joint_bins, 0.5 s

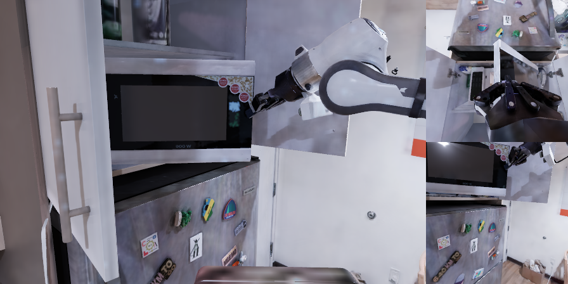R joints -4 -42 10 -125 7 140 -1, 487 80 157, 83 6 -55, -7 100 1, 0. Camera -20 723 243, 70 -69 -20, -70 -71 0

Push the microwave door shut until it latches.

134 164 110 151 131 141 107 0
